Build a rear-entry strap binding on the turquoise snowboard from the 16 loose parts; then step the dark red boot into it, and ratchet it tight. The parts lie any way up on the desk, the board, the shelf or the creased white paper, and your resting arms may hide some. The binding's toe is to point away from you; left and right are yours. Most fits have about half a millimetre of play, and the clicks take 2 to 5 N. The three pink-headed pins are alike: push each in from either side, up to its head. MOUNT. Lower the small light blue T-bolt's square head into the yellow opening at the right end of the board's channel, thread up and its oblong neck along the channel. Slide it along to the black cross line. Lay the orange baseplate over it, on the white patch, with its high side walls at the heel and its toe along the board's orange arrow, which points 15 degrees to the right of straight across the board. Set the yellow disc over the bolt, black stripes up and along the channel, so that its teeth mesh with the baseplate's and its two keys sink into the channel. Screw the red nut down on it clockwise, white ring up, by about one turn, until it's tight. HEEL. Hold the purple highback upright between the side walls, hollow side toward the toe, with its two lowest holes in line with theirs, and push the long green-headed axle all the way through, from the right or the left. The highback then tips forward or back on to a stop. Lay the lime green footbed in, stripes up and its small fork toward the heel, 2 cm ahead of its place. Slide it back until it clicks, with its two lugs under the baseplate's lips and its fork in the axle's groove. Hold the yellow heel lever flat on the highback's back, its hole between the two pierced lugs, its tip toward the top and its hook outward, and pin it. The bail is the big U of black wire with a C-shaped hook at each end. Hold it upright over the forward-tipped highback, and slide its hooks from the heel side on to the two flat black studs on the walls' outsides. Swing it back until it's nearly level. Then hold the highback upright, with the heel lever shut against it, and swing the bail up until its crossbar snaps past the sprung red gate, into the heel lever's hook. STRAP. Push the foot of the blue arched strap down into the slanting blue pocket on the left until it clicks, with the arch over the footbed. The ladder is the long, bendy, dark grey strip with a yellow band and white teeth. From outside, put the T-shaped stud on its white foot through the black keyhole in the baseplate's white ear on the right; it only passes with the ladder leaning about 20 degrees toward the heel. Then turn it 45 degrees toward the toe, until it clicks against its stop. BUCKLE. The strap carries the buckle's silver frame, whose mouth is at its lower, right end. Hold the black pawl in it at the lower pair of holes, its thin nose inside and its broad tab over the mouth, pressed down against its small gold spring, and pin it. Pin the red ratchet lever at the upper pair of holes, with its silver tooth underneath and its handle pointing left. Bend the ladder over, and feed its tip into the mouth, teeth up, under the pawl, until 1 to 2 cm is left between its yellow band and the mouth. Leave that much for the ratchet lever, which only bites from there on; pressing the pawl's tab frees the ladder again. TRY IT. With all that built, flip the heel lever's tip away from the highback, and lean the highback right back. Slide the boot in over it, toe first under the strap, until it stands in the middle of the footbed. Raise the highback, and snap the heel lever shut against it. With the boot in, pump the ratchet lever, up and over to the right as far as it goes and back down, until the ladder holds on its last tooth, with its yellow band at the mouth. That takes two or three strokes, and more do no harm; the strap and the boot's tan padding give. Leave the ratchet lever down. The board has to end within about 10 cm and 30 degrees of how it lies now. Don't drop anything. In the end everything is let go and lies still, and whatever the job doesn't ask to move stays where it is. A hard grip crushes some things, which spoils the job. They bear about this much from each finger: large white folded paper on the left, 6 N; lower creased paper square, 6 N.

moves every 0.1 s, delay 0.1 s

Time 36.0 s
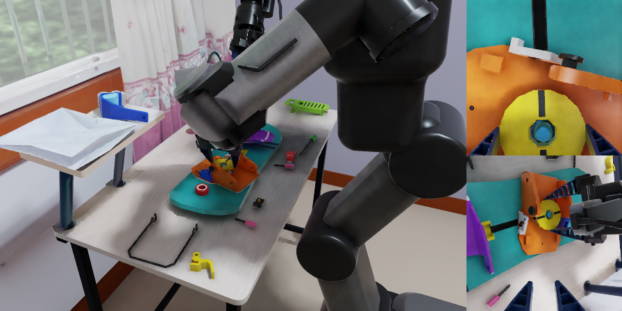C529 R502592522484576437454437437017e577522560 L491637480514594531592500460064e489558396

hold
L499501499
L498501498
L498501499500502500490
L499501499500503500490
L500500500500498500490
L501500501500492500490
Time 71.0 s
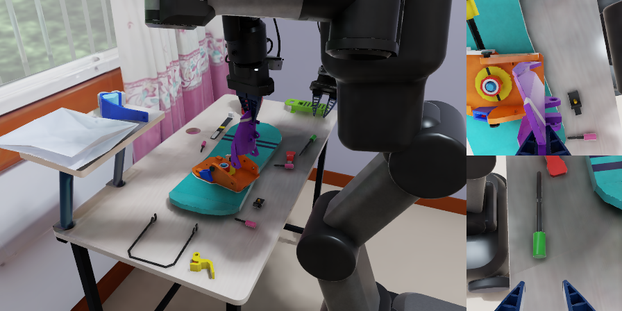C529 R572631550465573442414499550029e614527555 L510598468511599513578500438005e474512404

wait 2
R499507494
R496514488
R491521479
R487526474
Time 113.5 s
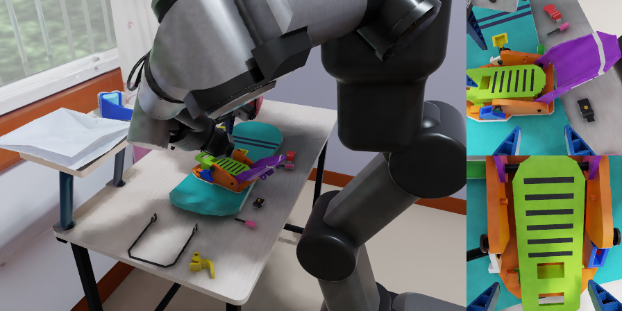C529 R489623487498600492437493423069e538531534 L497605443540562568580512441034e490522348

R527450539476504505500 L567520518494503494500e492520514
R528449544475506505500 L551515513495503495500e494519514
R529449545475506505500 L535510510497503497500
R528451544476506504500 L516505505
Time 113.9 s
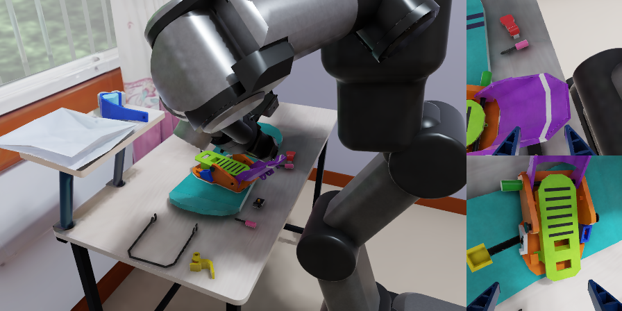C529 R498603500491592463436466432069e562522555 L518612449546564561579501439034e488528353

R526454543477506503500 L506500502
R519467534483505502500
R513480525489505501500
R507491510495502500500
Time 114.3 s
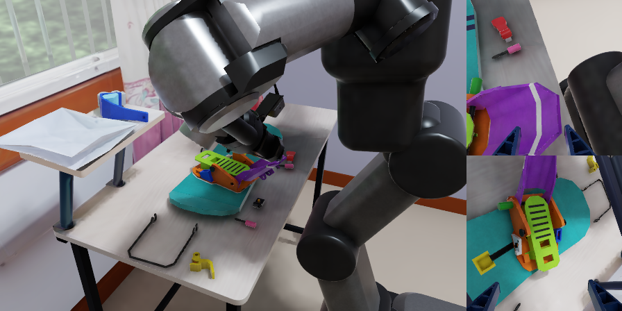C529 R509583516482574435435441452069e586514561 L522614450548564560578500438034e487529355

R502499504e503505500
Re501506500
R500501498
hold
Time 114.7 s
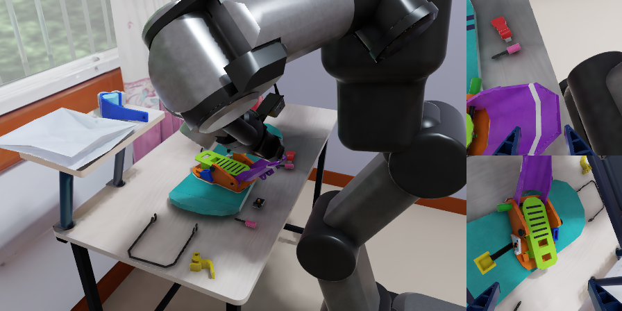C529 R510581518481572434434440454069e588515561 L522614450548564560578500437034e487529355

hold
L504505504
L507510508
L509512511
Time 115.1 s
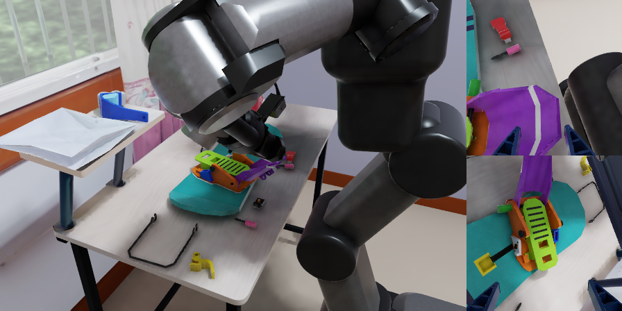C529 R510582518481572433434440454069e588515561 L524615451548564560578500438034e486530356

L508513513
L501504511
L494494509
L487487511
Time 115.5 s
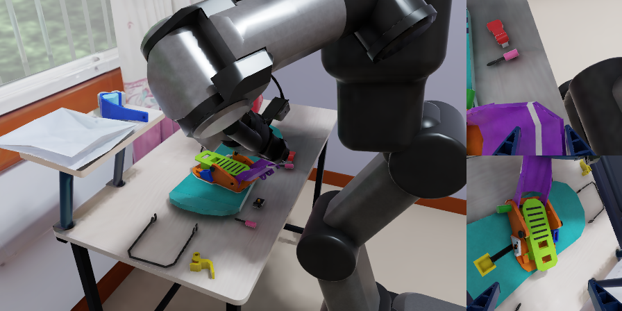C529 R510582518481572433434440454069e588515561 L526618455548564560578500437034e485534361

L483483513
L480484515e497498503
L478486515e498500504
L479488516
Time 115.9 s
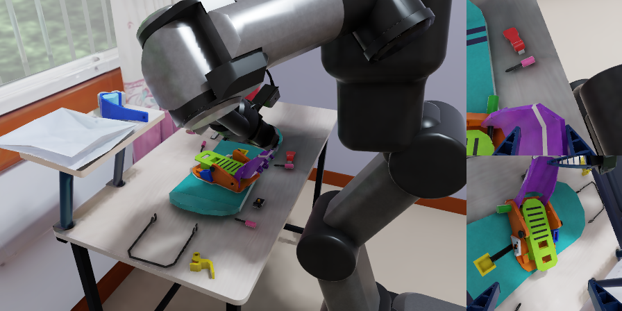C529 R510582518481572433434440454069e588515561 L520611460548564559578499437034e483532363

L479489516
L478491517
L477493517
L477495517
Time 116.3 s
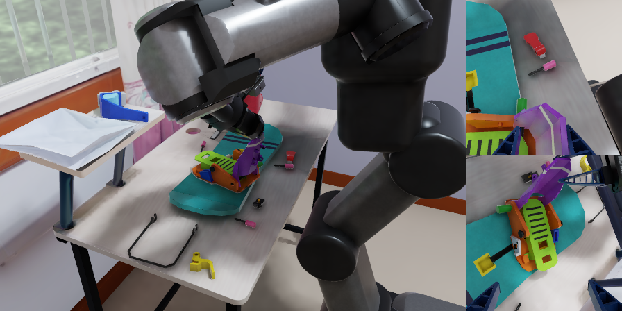C529 R510582518481572433434440454069e588515561 L513608466548564559578499437034e481532367

L477497517
L477499517
L477501517
L478503517
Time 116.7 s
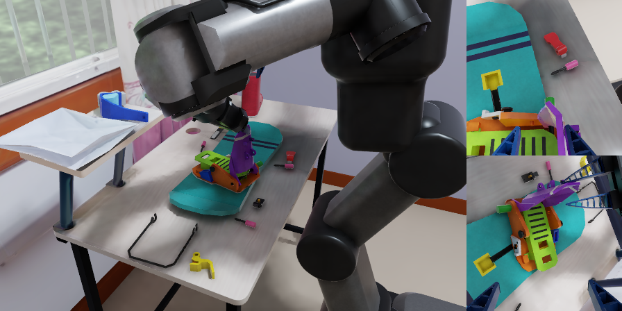C529 R510582518481572433434440454069e588515561 L504607473548564559578500437034e479534373

L479505517e500514517
L483505514e501513514
L488504510
L493502505
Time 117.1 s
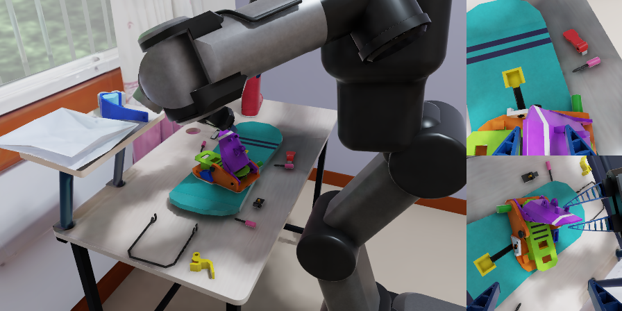C529 R510582518481572433434440454069e588515561 L496609479548565559578500437034e479538380

L497500502
hold
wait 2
L497495497
L494492493
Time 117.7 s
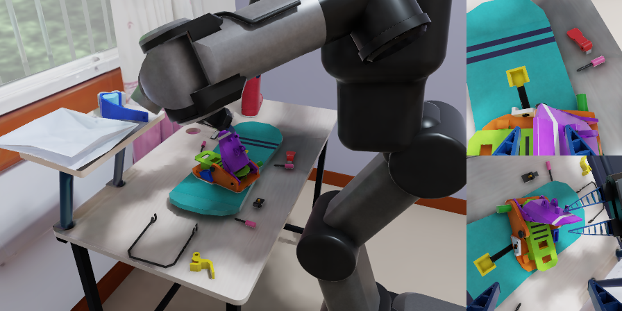C529 R510582518481572433434440454069e588515561 L495610480548564560578500437034e479539381

L489491481500502503500
L486492472500505506500
L485503456498513514516
L487514444497520520516
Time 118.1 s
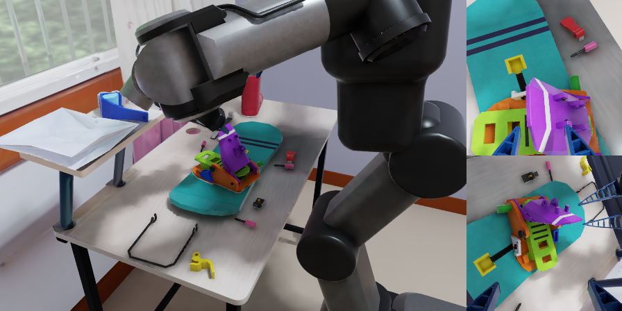C529 R510582518481572433434440454069e588515561 L490607471547568556573506432037e479535375

L487521435495525523509
L488525432494527523500e509492473
L489526431494529521500e511496475
L489525433494530519500
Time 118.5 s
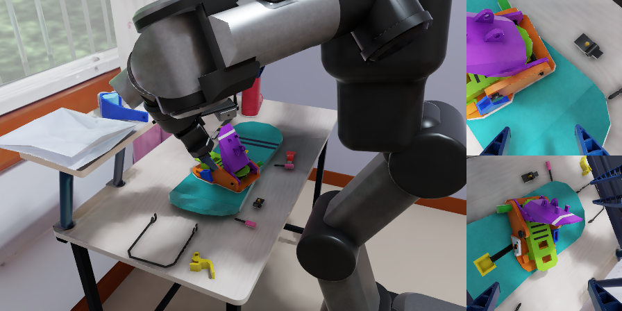C529 R510582518481572433434440454069e588515561 L484616444539586534536520409050e481529365

L488524432492531517500
L490525431490532515500
L490525433490531513500
L492524435490530511500e511500484
